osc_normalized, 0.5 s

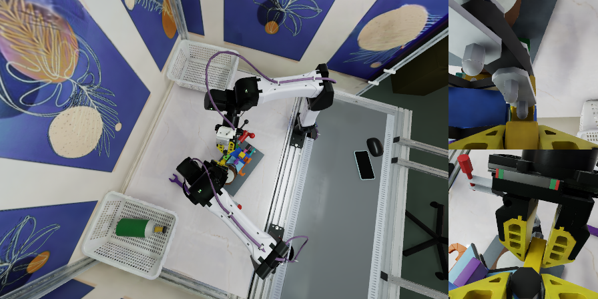R 334 -14 251, -10 85 -51, 99 10 -3, 14. L 337 36 186, -11 -54 -84, 99 -17 -3, 16. Camera 293 115 847, 8 -22 -97, -95 -31 -1

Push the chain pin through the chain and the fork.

[-0.003, 0.002, -0.035, 0.000, 0.000, 0.000, 1.00, 0.000, 0.000, 0.000, 0.000, 0.000, 0.000, 1.00]
